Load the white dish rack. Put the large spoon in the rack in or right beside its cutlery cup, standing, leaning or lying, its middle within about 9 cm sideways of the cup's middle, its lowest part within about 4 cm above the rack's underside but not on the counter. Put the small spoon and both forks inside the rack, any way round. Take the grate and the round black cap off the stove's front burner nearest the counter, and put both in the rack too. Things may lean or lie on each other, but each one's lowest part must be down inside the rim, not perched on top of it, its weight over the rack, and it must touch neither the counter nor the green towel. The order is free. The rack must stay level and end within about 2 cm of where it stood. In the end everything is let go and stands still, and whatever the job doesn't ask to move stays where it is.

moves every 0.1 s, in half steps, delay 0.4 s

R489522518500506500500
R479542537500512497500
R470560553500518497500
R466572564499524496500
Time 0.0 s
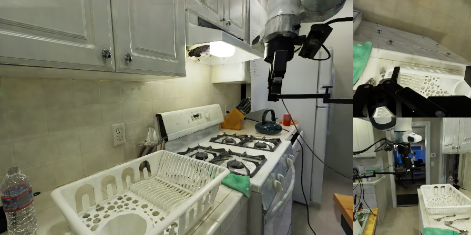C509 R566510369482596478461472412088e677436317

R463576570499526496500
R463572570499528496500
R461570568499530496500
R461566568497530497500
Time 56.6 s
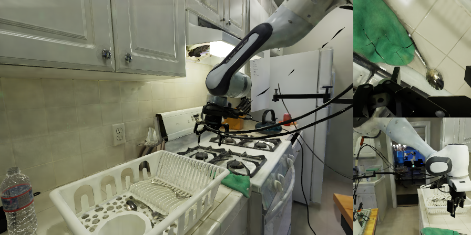C509 R534564435484599501402484507089e610445352

R538532595504532502500
R536532599506532500500
R534530600506532500500
R533534601506532500500
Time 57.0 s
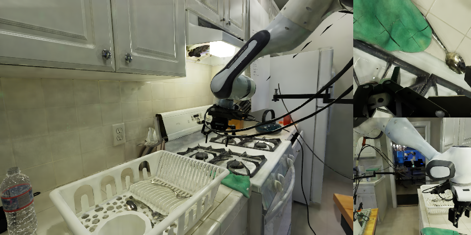C509 R544567444485599502403485521089e610446355

R534536603506532500500
R533536601506530500500
R534542603506532500500
R532546600504532499500
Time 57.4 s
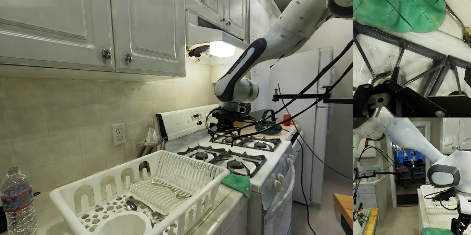C509 R554571454486599503407486535089e610448360

R528546595504532499500
R515538580504524499500
R503542567504520499500
R493540556506516500500
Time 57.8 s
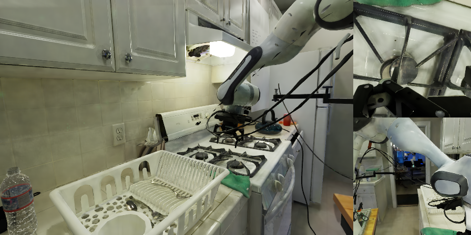C509 R562575464487599505413486548089e608452365

R488540550506516500500
R488538547506514500500
R488534547506512500500
R488530547506510500500
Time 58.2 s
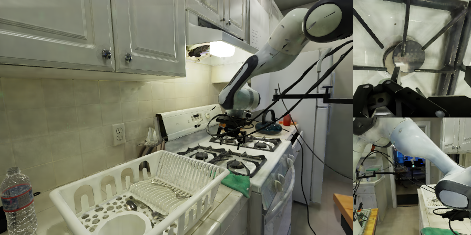C509 R568581471489599506419488557089e607457370

R487526546507510502500
R487526543507508502500
R486526542507508502500
R487522540508508501500
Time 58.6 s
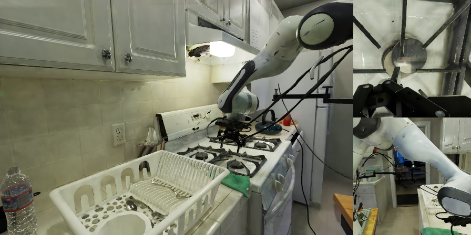C509 R569585473490599505422489562089e605461372

R485518537508506501500
R482514534507504502500
R481510533507504502500
R482508531507504502500
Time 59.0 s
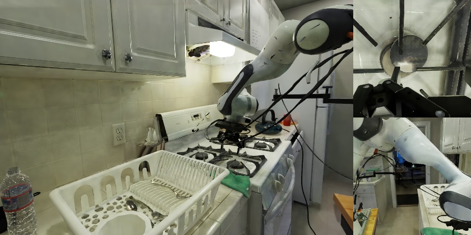C509 R570588475490599505424489564089e604463373

R482508531507504502500
R487508527506502500500
R492508521
R496504511
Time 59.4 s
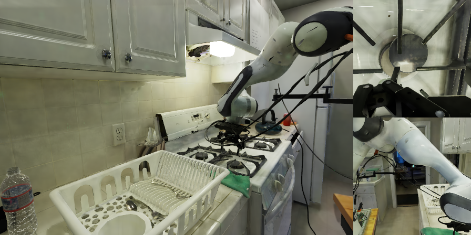C509 R570589476490599506424489564089e603464374

R500500506
R503496500
R503494497
R502496496
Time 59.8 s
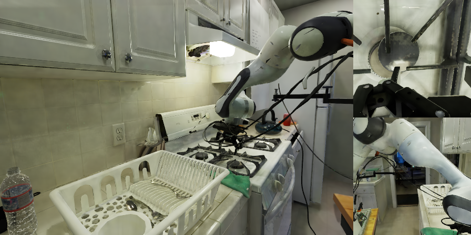C509 R567590479490599508425487565089e602466375

R500496494
R499498493
R499498493
R499498493
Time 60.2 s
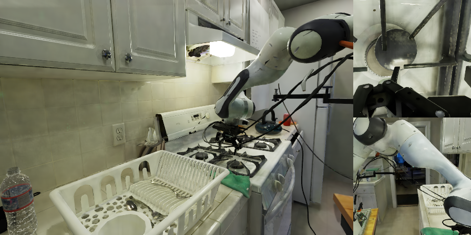C509 R568590480490599509425487565089e602467375

R499498493
R499498493
R499506490
R501516489
R501524489
R501532492
R500528497
R495526504
R492524509
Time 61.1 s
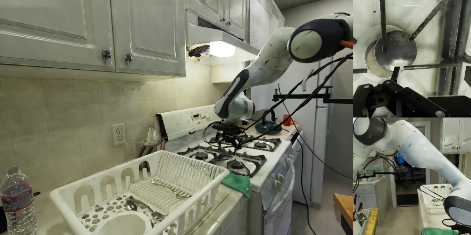C509 R567591480490599509425487565089e602467375

R492520512
R492520515
R490524516
R490524516
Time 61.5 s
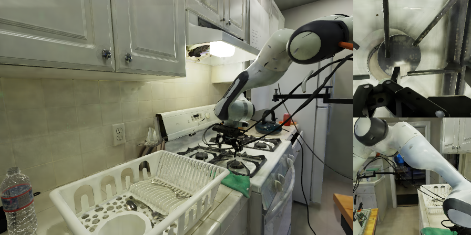C509 R567593478490599508425488565089e601468376

R490526516
R493522517
R495518515
R496514517
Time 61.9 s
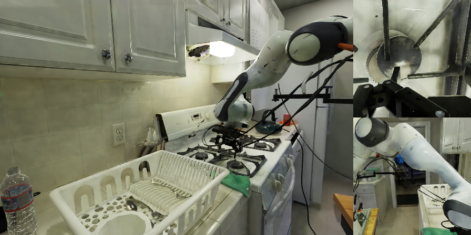C509 R567595478491599508425488565089e601469376

R495512515
R495510515
R495510515
R496510514
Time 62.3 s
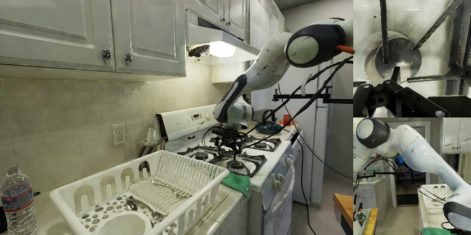C509 R567596478491599508425488565089e600470376

R499510511
R501506507
hold
hold
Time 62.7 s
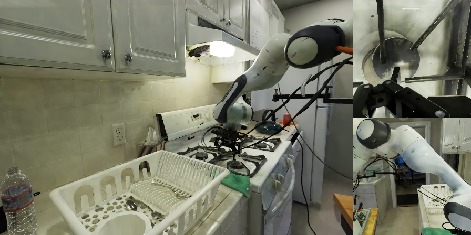C509 R566597479491599509425487565089e600471377

R497496497
R497496497
R500498497
R500498497
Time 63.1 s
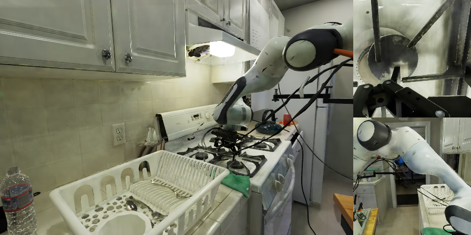C509 R566598480490599509426487566089e600472378

R500498497
R500498497
R500498497
R500498497
R500498497500500500460
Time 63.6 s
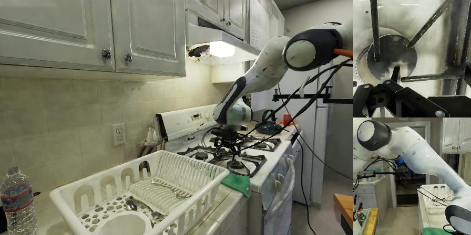C509 R566598480490599509425487565089e600472378

R502498496500500500460
R502496496500500500460
R502496496500500500460
R502492496500500500460
R503486495500500500460
R507474496
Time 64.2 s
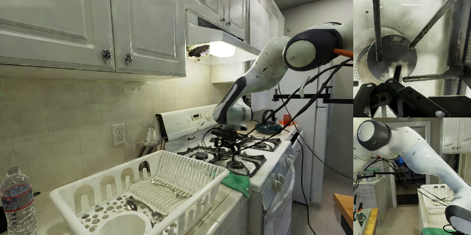C509 R566598480490599509425487565084e600472378

R511462498
R516436500
R521408500
R520410498
R517414495
R513428491
R511442488
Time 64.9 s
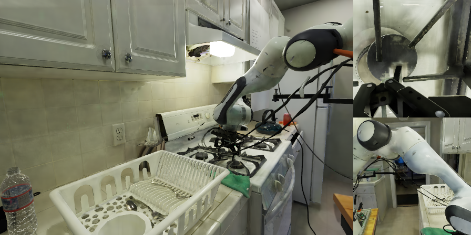C509 R566598481490599509425487565084e600472378

R511450488
R509452489
R508454493
R505460496
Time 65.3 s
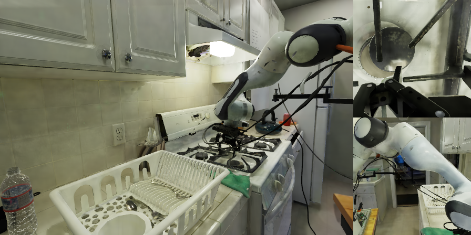C509 R567593482489599510426485565084e602469377

R502474499
R500490500
R500504500
R498512501
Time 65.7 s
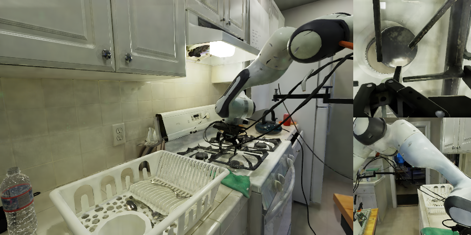C509 R568589481490599509424487564084e602467376

R498512504
R497508508
R496506511
R495506512
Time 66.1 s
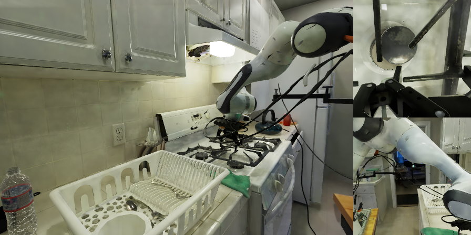C509 R569585480490599508425487565084e603464374

R495506512
R495504512
R495504512
R496502511
R497500508
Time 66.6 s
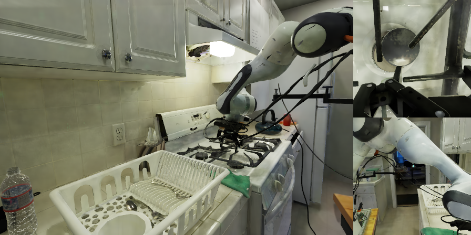C509 R569586479490599508425487565084e603464374

R498500504
hold
hold
hold
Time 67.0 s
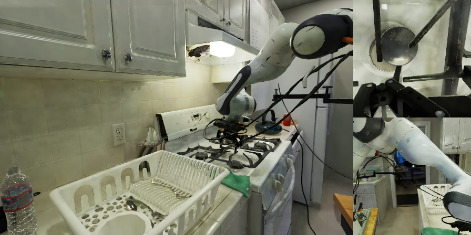C509 R569587480490599509425487565084e603465374

hold
R491460489
R479420482
R453396459502500499490
R431380433
R419392414499498498490
R424412404
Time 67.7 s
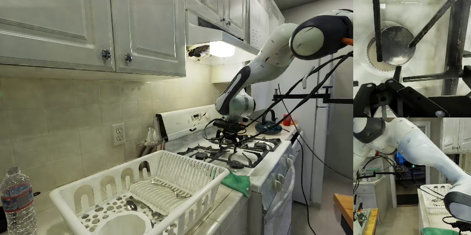C509 R568586481490599510425486565084e603465374

R438434405
R451448410496500498490
R456452413
R457452418497500497490
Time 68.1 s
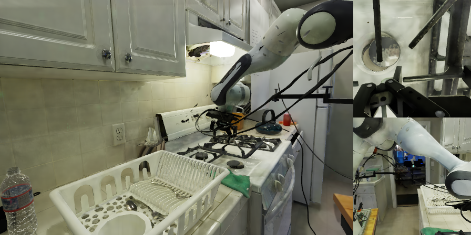C509 R557571477491599513425485564084e602459368

R450452416
R446450414497500497490
R446450414
R443454414499498498490
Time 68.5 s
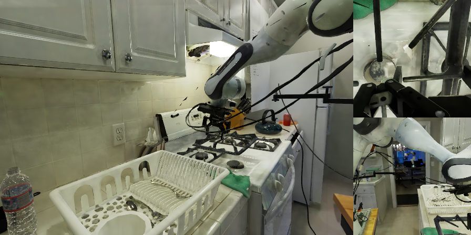C509 R546564468492599514425485564084e601455361

R443458414
R445460416499498498490
R443468414
R442472415500498497490
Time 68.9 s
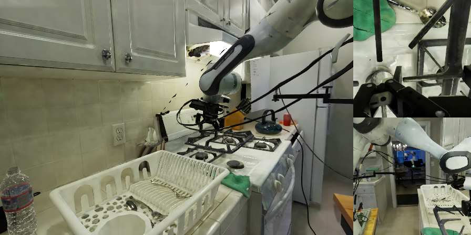C509 R536558460493599515425485565084e601452355

R440474417
R439478418500498497490
R436480421500500497490
R436480423502500496490
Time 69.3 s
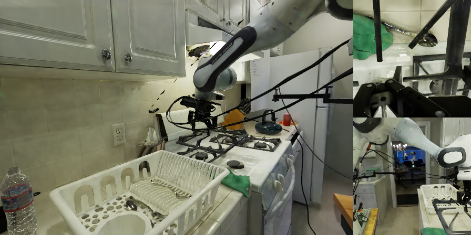C509 R526554450493598517425484564084e600451350

R433482426
R428486427502498496490
R427490431503498495490
R424496434503498495490
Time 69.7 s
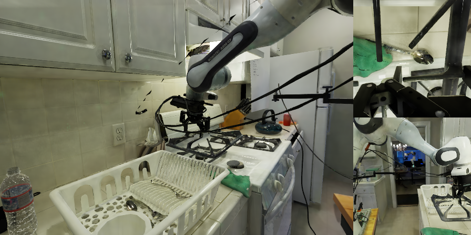C509 R516553440493598518425483564084e598451346

R421502434503498495490
R422504435503498495490
R421508434505498493490
R421510434505498493490
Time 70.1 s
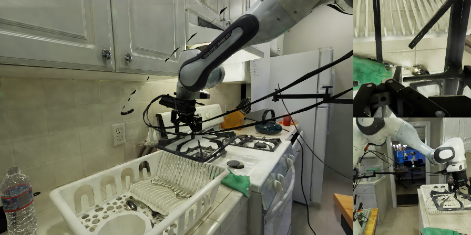C509 R506551430493598520426482564084e596451342

R421510434505498493490
R422516432505498493490
R425522433503496492490
R428526433503496492490
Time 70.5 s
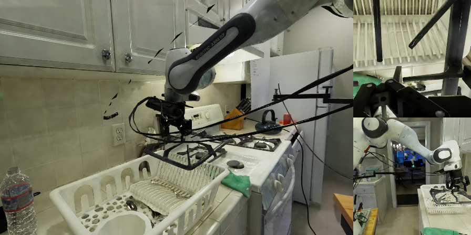C509 R495552420494597522426481564084e591455338

R436542436502496490490
R443554438501496489490
R449562441501496489490
R458574449499496490490
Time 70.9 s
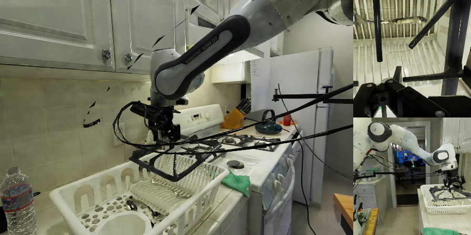C509 R484555411496597524426481564084e586460335

R466580455499494490490
R474580461498494491490
R481560472499494493490
R483552478498496494490
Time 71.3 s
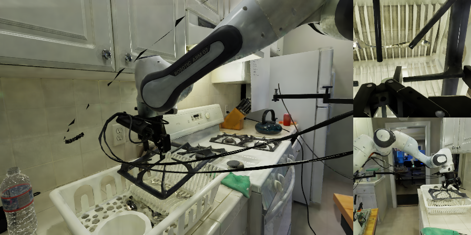C509 R476563402498597525425482563084e580467333

R483544480
R484540482
R484536482
R486534481
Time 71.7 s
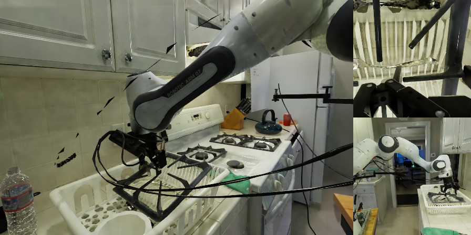C509 R474574398502597526423485562084e576474332

R487532482494496502490
R488530484494496502490
R488528484493498501490
R491526484493498501490
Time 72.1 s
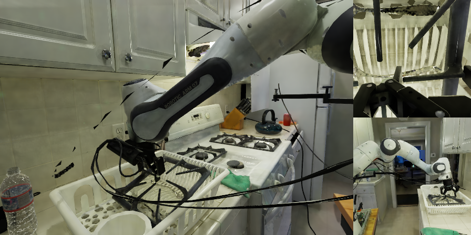C509 R472579397503596527423485562084e574478332

R491524484494498500490
R492520485494498500490
R494514487494498500490
R495512488493498501490
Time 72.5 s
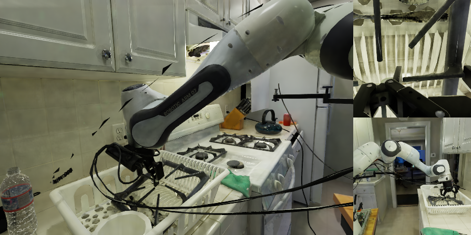C509 R471582396502596527423484562084e573480332

R496512490493498501490
R496512490494496500490
R498512489494496500490
R498510489494496500490
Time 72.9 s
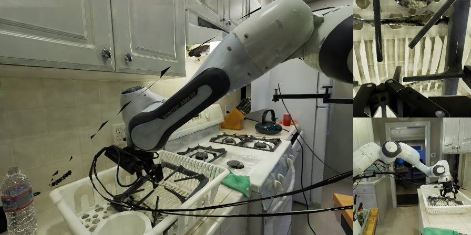C509 R471584396502596527423484562084e573481332

R498508491494496500490
R499506493496496498490
R500504497
hold
hold
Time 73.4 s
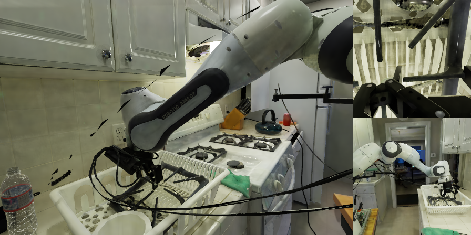C509 R470585395502597526424485563084e572481332

R504500499
R504498499
R504498499
R504498499
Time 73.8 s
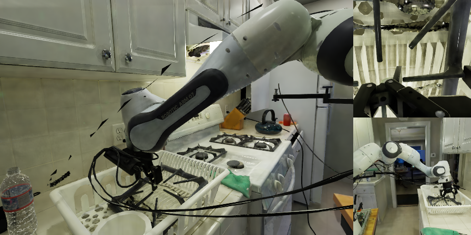C509 R470585395501597525423485562084e572482332

R504498499
hold
hold
hold
R501498502500500500514
